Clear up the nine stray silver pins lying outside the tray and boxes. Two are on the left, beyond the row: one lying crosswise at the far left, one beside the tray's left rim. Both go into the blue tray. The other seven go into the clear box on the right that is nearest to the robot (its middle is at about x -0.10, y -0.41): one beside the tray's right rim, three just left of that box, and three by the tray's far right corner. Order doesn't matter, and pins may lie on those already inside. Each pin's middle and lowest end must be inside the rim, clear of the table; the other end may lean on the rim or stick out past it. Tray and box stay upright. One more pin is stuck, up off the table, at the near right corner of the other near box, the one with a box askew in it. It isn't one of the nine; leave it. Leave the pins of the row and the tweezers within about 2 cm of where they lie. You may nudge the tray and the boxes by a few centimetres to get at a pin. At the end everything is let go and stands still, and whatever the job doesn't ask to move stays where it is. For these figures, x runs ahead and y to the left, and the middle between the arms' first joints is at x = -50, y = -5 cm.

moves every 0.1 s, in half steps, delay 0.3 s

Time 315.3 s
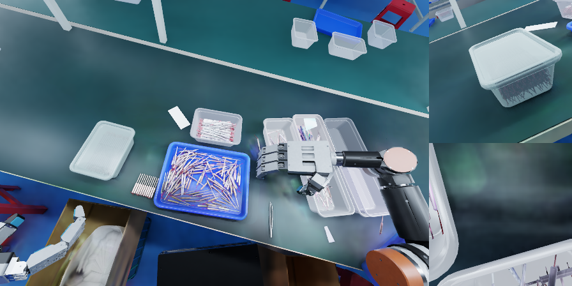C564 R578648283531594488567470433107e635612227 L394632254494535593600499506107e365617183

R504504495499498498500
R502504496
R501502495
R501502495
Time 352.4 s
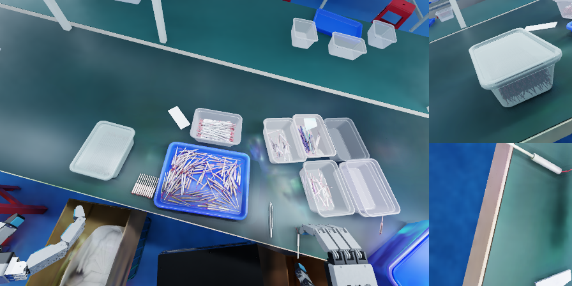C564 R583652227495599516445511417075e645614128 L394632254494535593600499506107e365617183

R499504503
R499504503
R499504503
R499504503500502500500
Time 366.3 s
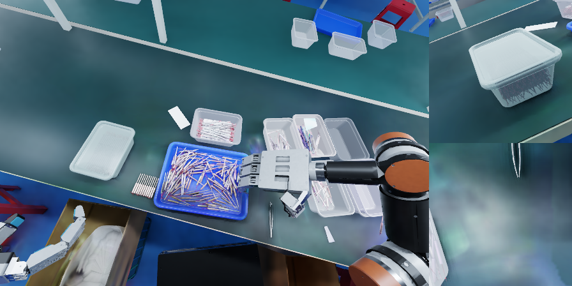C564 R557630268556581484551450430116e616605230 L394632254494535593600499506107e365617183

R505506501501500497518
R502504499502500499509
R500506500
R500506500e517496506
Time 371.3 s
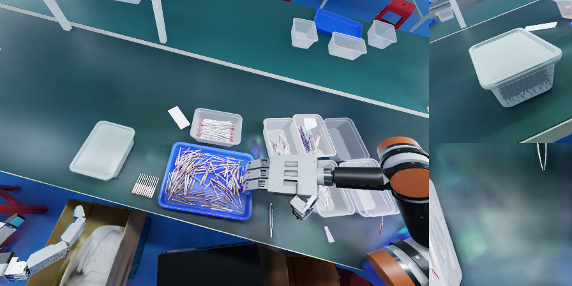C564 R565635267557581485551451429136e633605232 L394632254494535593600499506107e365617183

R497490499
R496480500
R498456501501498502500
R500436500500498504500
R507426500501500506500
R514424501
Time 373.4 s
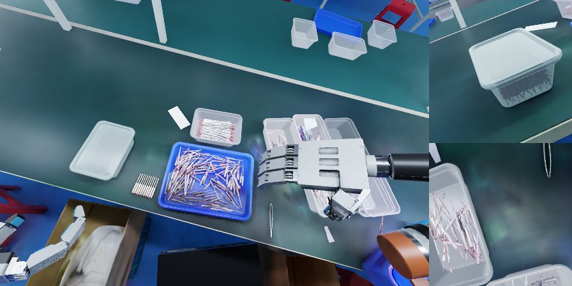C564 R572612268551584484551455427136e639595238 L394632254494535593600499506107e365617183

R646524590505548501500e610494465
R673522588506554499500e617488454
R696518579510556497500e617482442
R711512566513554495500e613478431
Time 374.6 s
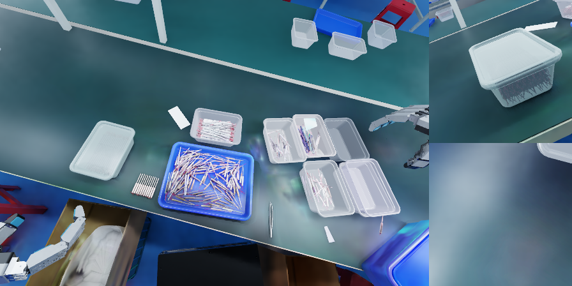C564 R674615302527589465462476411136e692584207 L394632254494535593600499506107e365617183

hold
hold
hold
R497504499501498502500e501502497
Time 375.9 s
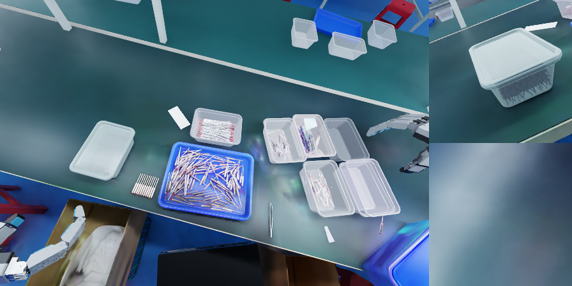C564 R677631302514593466470471409136e693590200 L394632254494535593600499506107e365617183

R534542494500510507500e497512488
R521526497500506504500e498506492
R508512498e501502497
hold
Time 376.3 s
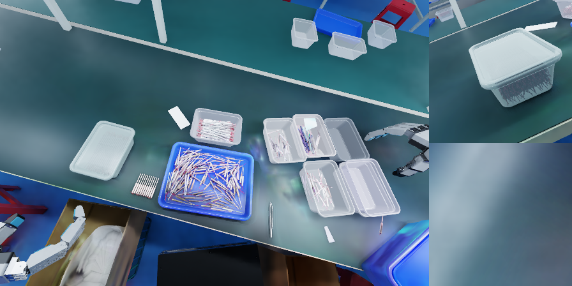C564 R684641302506594466465470411136e693593197 L394632254494535593600499506107e365617183

hold
hold
hold
R493502500
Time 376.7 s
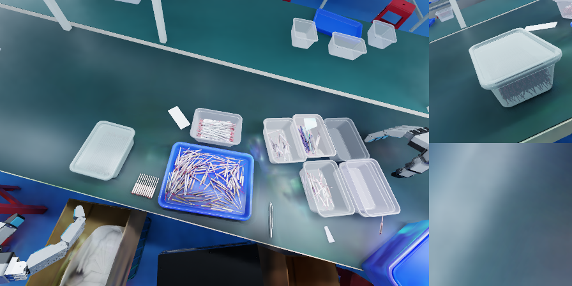C564 R685642302505594466465470411136e693593197 L394632254494535593600499506107e365617183

R485502498
R482504497
R483504499
R483504499
R485504498
R483504499
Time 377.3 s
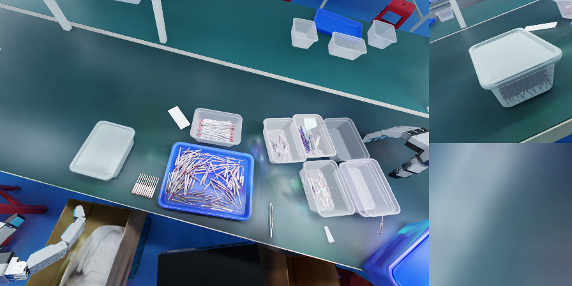C564 R681642301505594466465470411136e693593196 L394632254494535593600499506107e365617183

R483504499
R483504499
R483504499
R483504499
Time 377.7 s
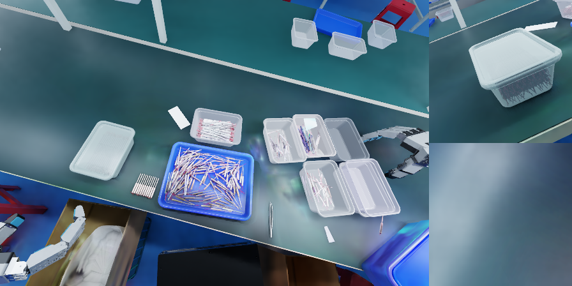C564 R677643301505594466465470411136e693593195 L394632254494535593600499506107e365617183

R485502498
R485500498
R483500499
R490500499
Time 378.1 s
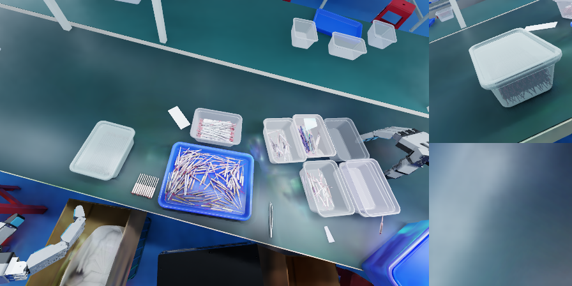C564 R674643301505594466465470411136e693593195 L394632254494535593600499506107e365617183

R493500500
R488500500
R488500500
R490500499
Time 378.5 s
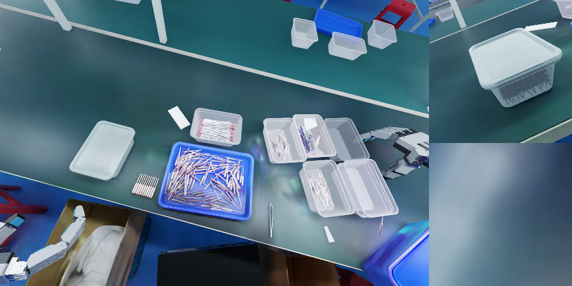C564 R671644300505594466465470411136e694592194 L394632254494535593600499506107e365617183

R490500499
R490500499
R492500498
R493500500
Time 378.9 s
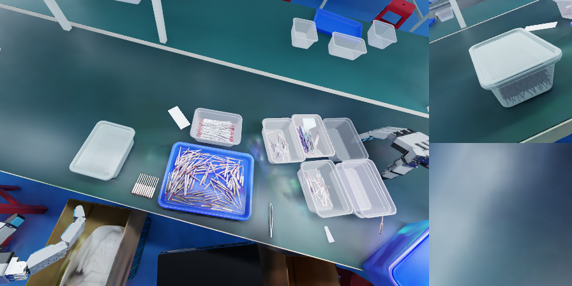C564 R669644300505594466465470411136e694592194 L394632254494535593600499506107e365617183

R493500500
R493500500
R495500499
R495500499
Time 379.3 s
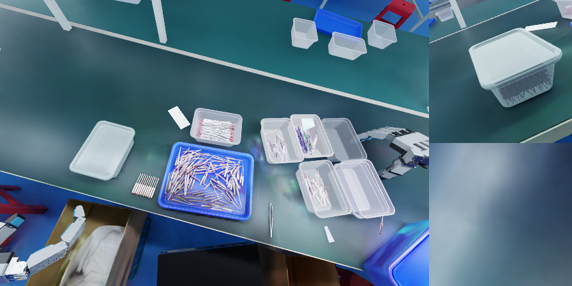C564 R668644300505594466465470411136e694591194 L394632254494535593600499506107e365617183

R495500499
R496500500
R496500500
R496500500
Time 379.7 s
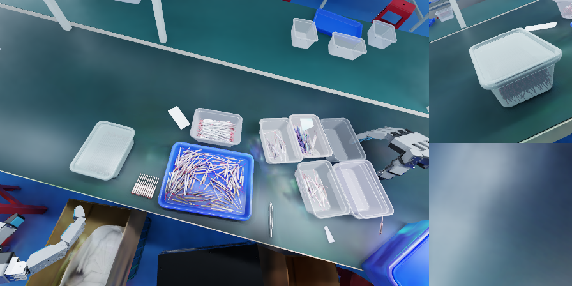C564 R667644300505594466465470411136e694591194 L394632254494535593600499506107e365617183

R495500499
R493500500
R496500500
R496500500
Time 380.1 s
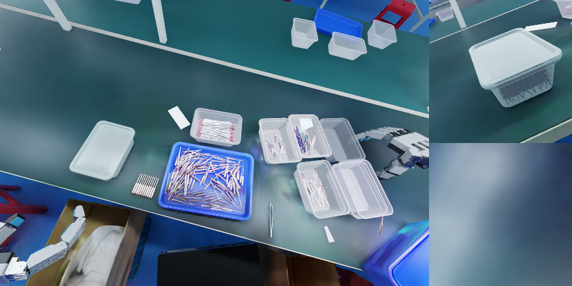C564 R666644300505594466465470411136e694591195 L394632254494535593600499506107e365617183

R495500499
R495500499
hold
hold
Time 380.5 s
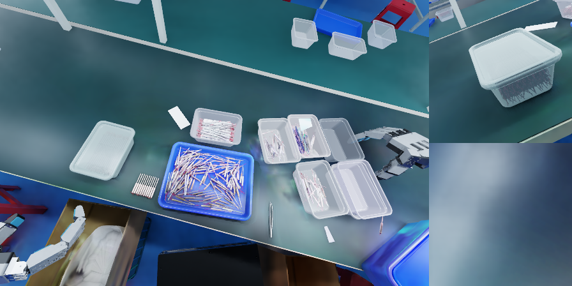C564 R665644300505594466465470411136e695590195 L394632254494535593600499506107e365617183

hold
hold
R512498500
R524496502
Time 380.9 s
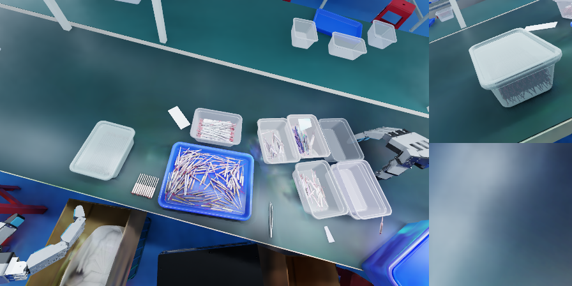C564 R665644300505594466465470411135e695590195 L394632254494535593600499506107e365617183

R531480505
R535464505497500499500
R532438499495500499500
R527420495495502499500
R523408491496500498500
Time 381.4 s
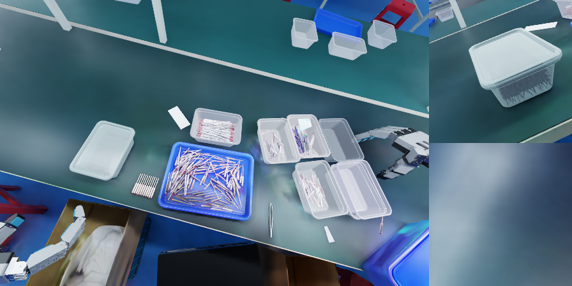C564 R671640300505594465465469412135e695588195 L394632254494535593600499506107e365617183

R518402487496500498500
R511414487
R505428485498500497500
R502462492
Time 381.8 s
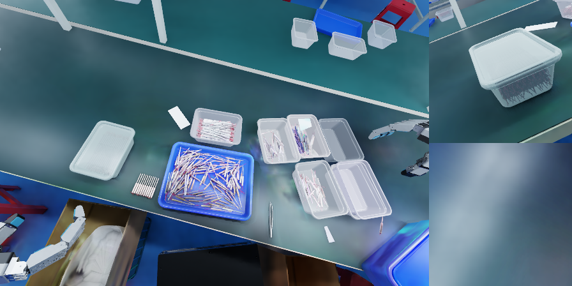C564 R675619297506592460464465413135e699579197 L394632254494535593600499506107e365617183

R503488501
hold
hold
hold
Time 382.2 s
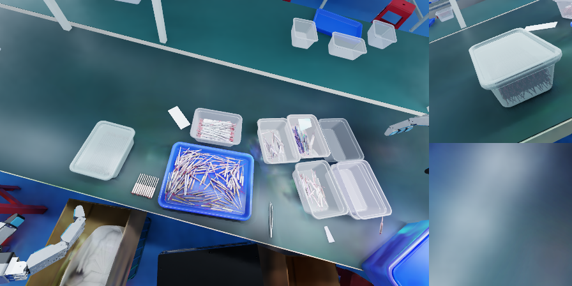C564 R676612296507591460464465414136e700575197 L394632254494535593600499506107e365617183

hold
hold
hold
hold
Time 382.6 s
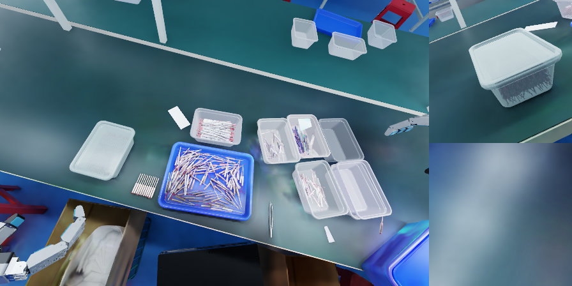C564 R676612296507591460464465414136e700575197 L394632254494535593600499506107e365617183

hold
hold
hold
hold
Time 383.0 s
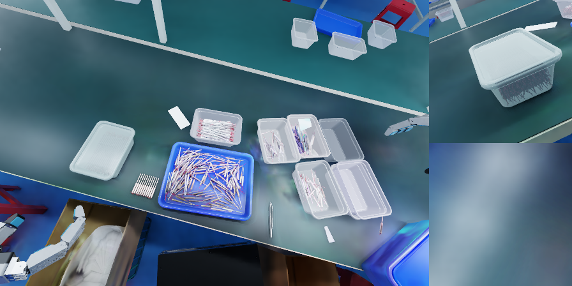C564 R676612296507591460464465414136e700575197 L394632254494535593600499506107e365617183

hold
hold
hold
hold
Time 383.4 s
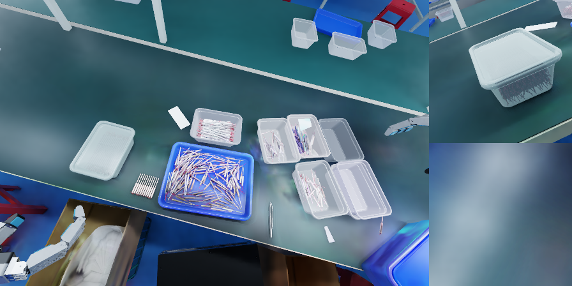C564 R676612296507591460464465414136e700575197 L394632254494535593600499506107e365617183

done
